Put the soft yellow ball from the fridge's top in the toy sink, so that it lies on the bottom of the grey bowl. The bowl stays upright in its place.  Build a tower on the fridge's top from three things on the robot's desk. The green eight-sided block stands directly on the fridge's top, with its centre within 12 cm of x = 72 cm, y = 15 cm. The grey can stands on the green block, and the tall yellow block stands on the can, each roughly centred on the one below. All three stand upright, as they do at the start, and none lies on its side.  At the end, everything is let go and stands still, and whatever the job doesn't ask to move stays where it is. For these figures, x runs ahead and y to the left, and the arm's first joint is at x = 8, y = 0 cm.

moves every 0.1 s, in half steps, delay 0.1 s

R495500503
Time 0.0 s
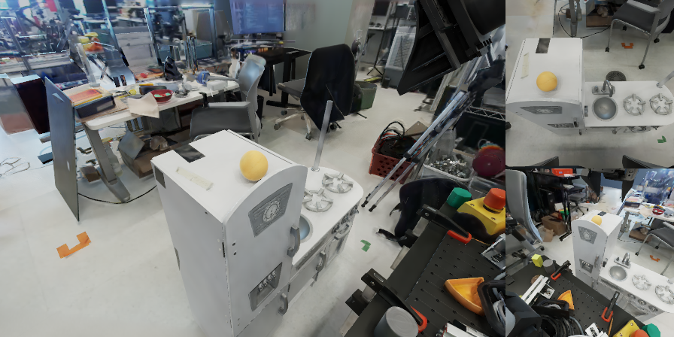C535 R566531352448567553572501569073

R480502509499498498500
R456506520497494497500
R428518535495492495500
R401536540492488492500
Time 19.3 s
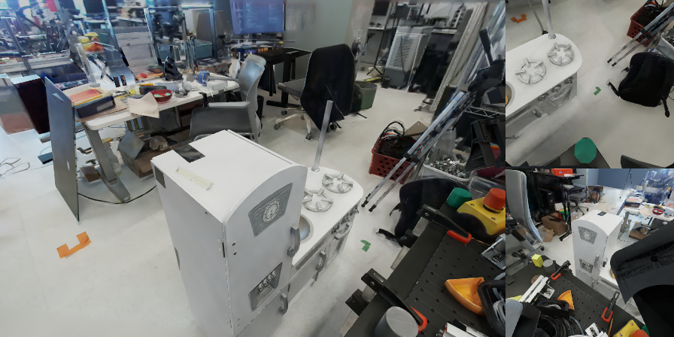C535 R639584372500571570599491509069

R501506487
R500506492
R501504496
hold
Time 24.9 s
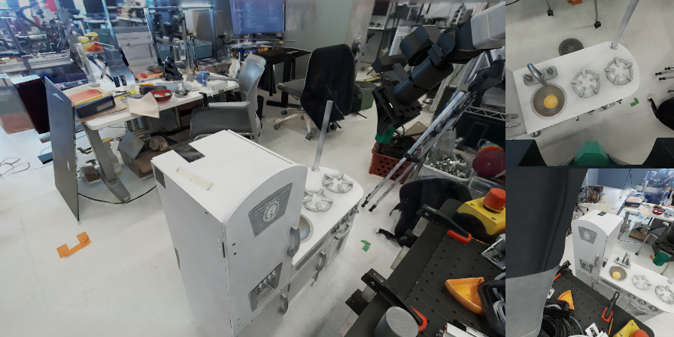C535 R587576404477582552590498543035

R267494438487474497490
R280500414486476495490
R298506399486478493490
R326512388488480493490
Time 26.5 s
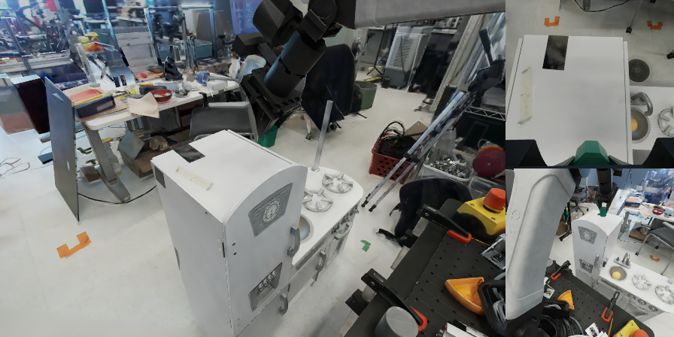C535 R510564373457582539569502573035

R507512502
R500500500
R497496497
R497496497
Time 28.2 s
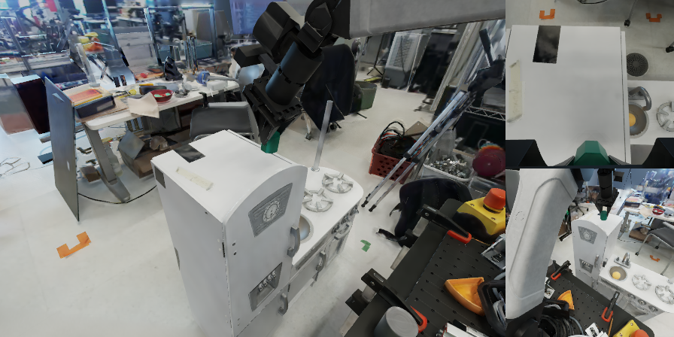C535 R512568373460583538570501572035

R503562497493500489490
R503572497491500488490
R503566497493500489490
R504556499494500491490
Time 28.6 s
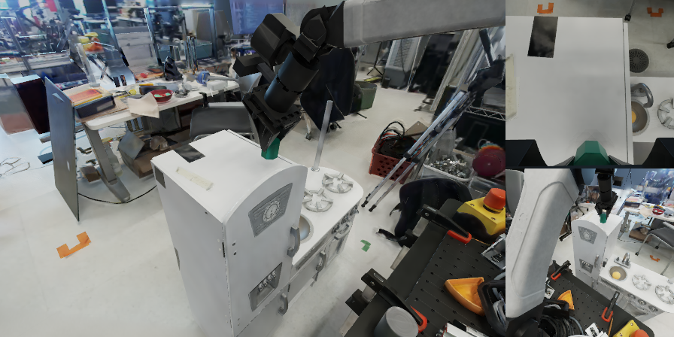C535 R512573373462585536570501572035

R502544499494500493490
R502542499496500493490
R499542498496500493490
R500542500496500493490
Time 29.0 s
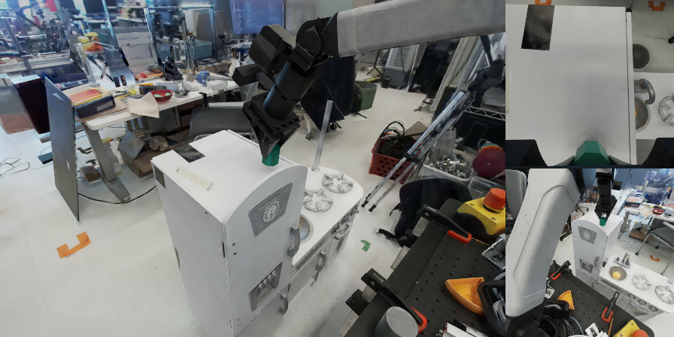C535 R513577373464587534570500572035

R501542502496500493490
R501538502497500495490
R499530502
R499522502
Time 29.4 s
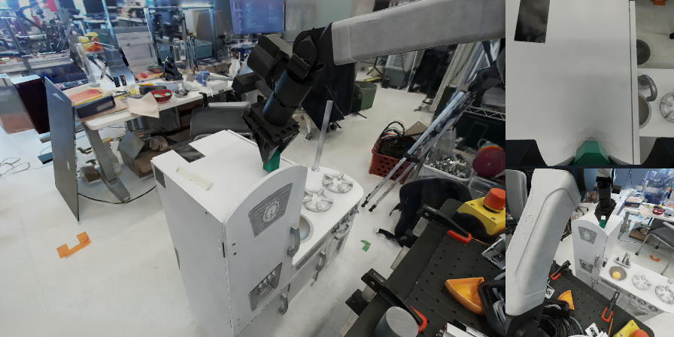C535 R513580373466588533570500572035

R499520502
R499520502
R498520501
R498520501
R498518501
R499512502
R499502502
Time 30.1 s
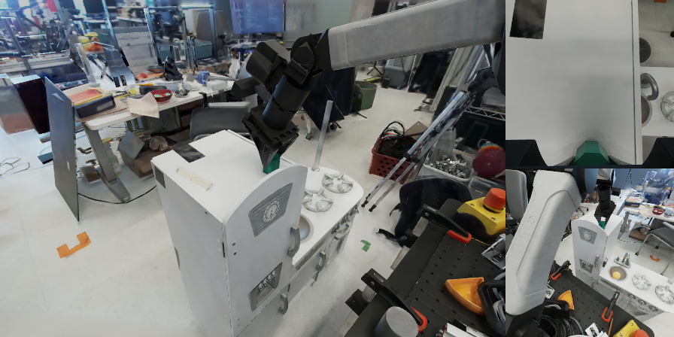C535 R513582373466588533570500572035

hold
hold
hold
R500502500499500498526
R500502500499500498526
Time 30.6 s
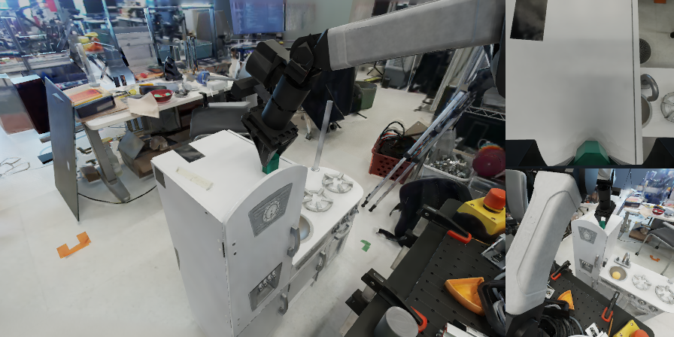C535 R513582373466588533570500572035

R504478499501500502526
R507450496504500507507
R510402491510498514500
R511358485516496521500
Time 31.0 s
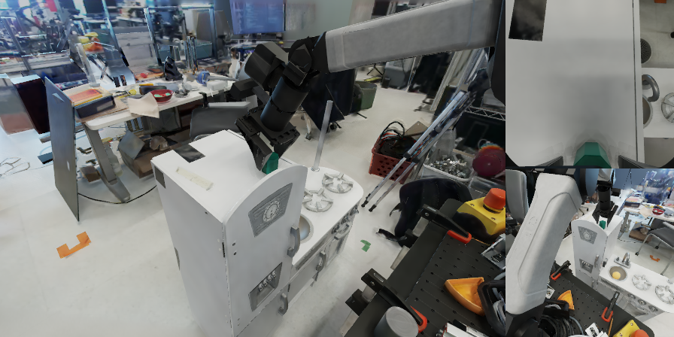C535 R513583373467588533570500572062

R502358493516496523500
R507342480522486529500
R522352459522478529500
R543392433518468520500
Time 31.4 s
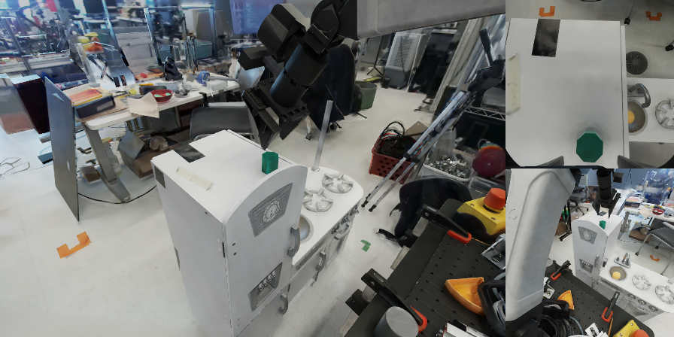C535 R516567371459583538568500573061

R537414426518460520500
R522436434517460518500
R521462430514458515500
R523476428514456513500
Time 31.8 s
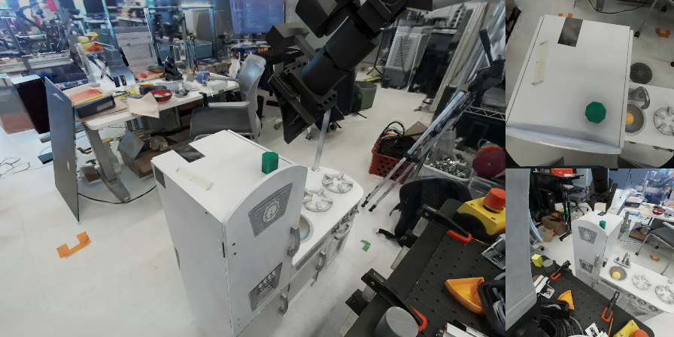C535 R524558360450579535556500583061

R526482431513460511500
R527482429513458511500
R527480427514458513500
R529482427514458513500
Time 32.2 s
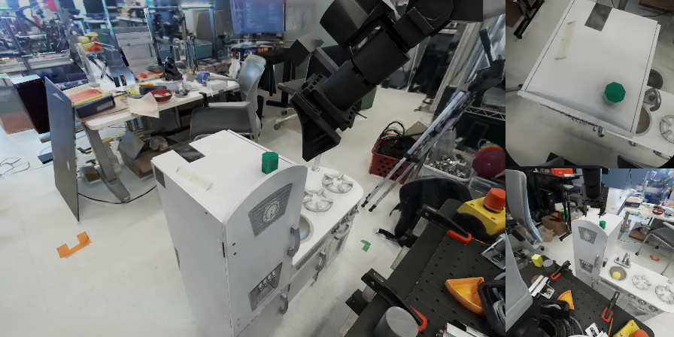C535 R531561350444579526541498591061

R530488426512460513500
R529494427512460515500
R532500424512460513500
R520494443510468514500
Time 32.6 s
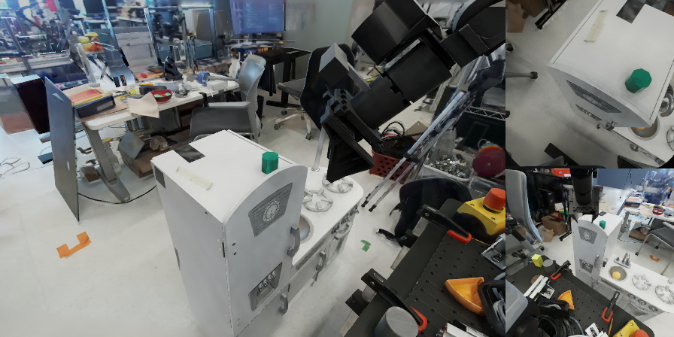C535 R539565337439577517522496598061

R518496444510470514500
R520500443510470514500
R531512430509468512500
R524506442509474512500
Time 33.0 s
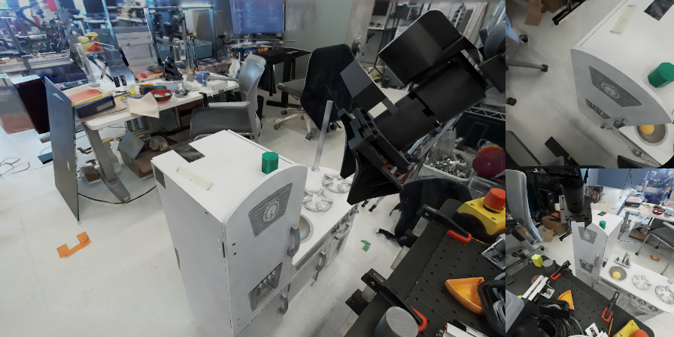C535 R543568329436576511510494599061

R523508445509474512500
R523512445510474514500
R531520434508472514500
R523514445507476513500
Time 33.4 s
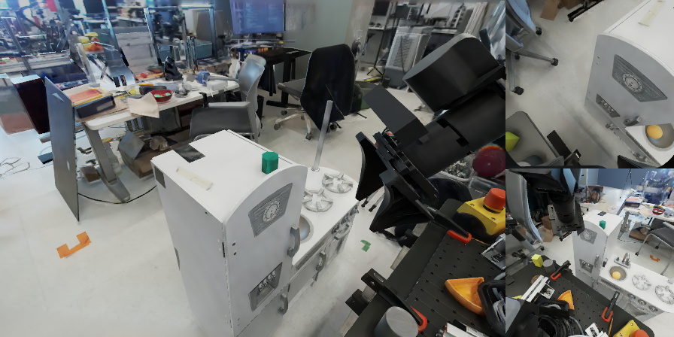C535 R549573320435575505499493600061

R519516447505478513500
R518518448508478514500
R527528437507476513500
R522518449505480511500
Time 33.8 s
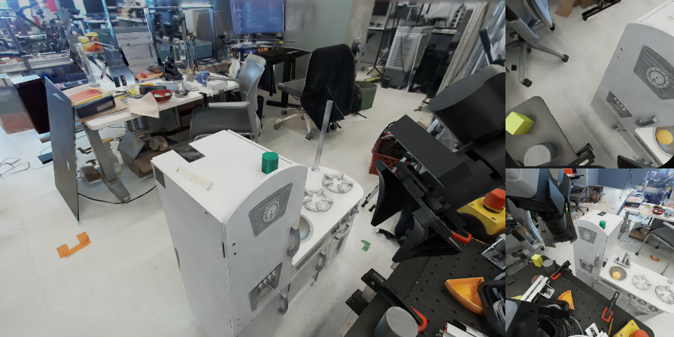C535 R555581310434575498487491599061

R516516457505482513500
R509512465506484515500
R513514462506484515500
R511512464503486512500
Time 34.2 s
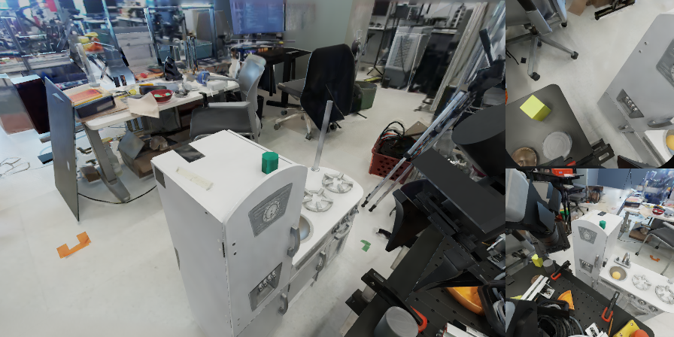C535 R559586303434574493479490597061

R507506471503490512500
R501500481504492514500
R502498483503494512500
R502498485503494512500
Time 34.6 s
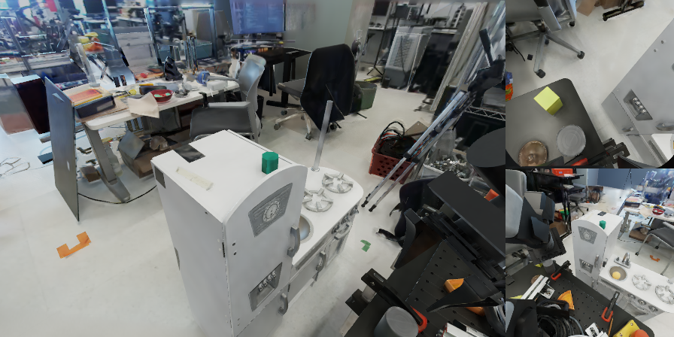C535 R561589300433574491476490596061

R502498485503494510500
R504500484503494510500
R504502484502496508500
R505500486502496508500
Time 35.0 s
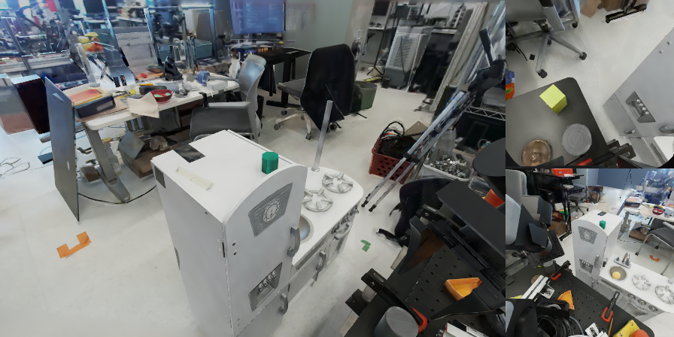C535 R562590298432573489473489596061

R502496491504498507500
R499494496502500508500
R499492498502500508500
R500494500502500508500
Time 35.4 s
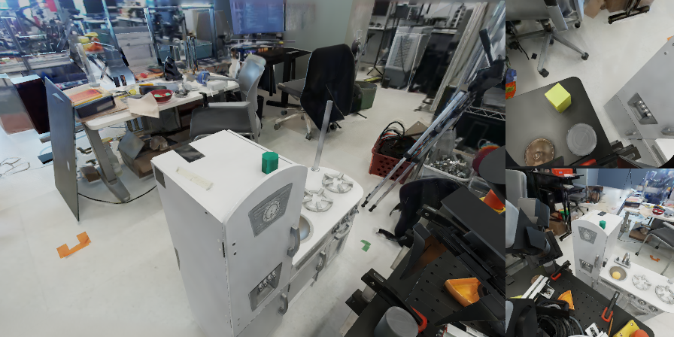C535 R562591297432573489471488595061

R502494499502500506500
R502494499502500506500
R502494499
hold
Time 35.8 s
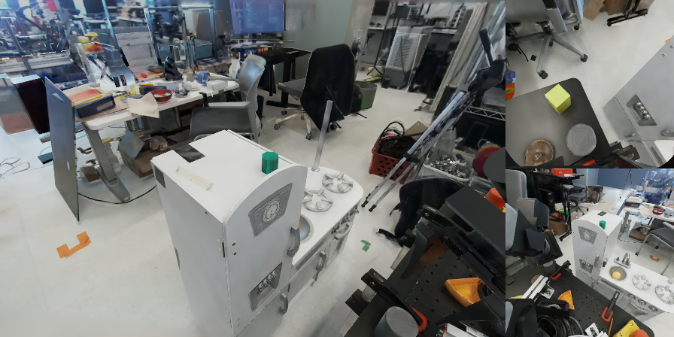C535 R562590297430571489472487595061

hold
hold
hold
R490512494498498494500
R481522489497494488500
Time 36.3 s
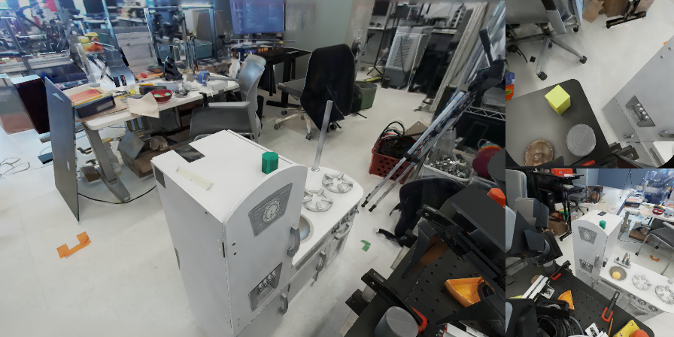C535 R562590297430571489472487595061

R466538480496490478500
R447536479495488474500
R443530486497490480500
R452528492495494483500
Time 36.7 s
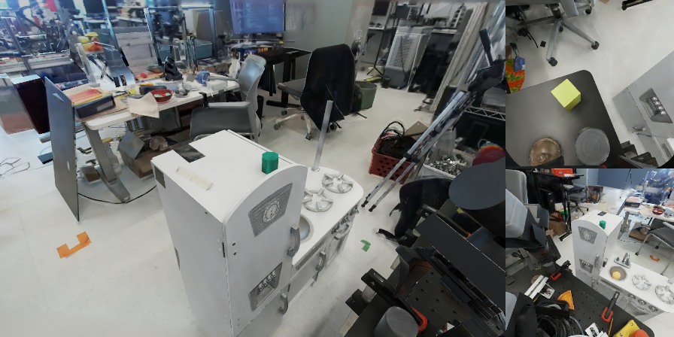C535 R558598293443580483464494593061

R476530496496498485500
R491530496496498485500
R495526495496498486500
R495522495497500488500
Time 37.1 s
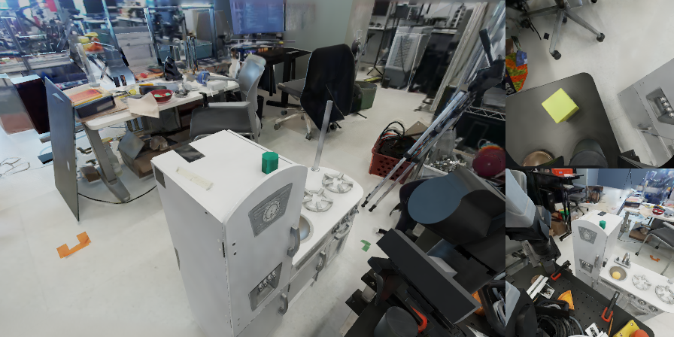C535 R555602293448584482463497593061

R493514496498500492460
R495508497498500494460
R494504500499500496460
R496504499499500496461
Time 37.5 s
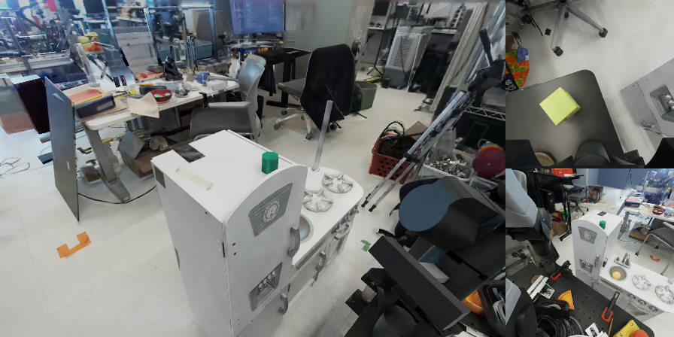C535 R555604293450585481463499593040

R496502499499500496461
R496502499499500496461
R496480499
R499456498
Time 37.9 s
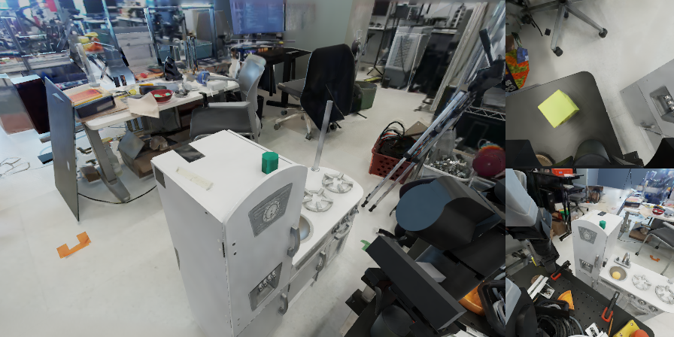C535 R555604293451585481463499593040

R499422496
R497394497
R499402496
R511428495499500496490
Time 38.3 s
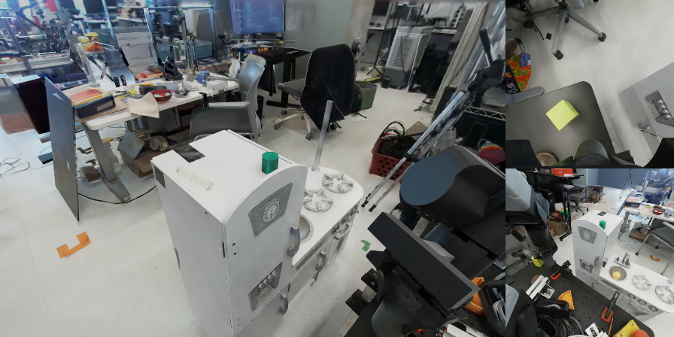C535 R550589293448583481463497593040

R528470495497500490490
R532496496499500488490
R524500496498500492490
R512496499
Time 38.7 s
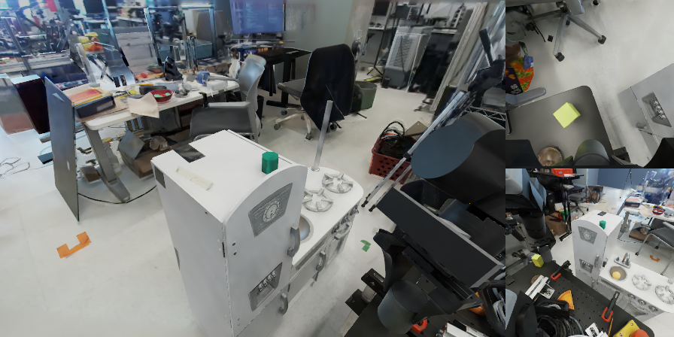C535 R553586292451585481463500593040

R506494498
R504492499
R502492499
R502494499
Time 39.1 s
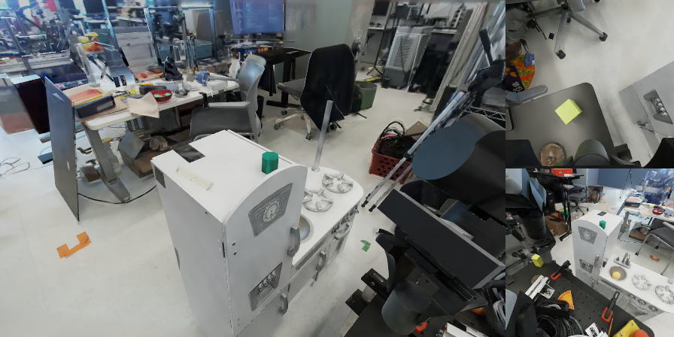C535 R553586292452585481463500593040

hold
hold
hold
hold
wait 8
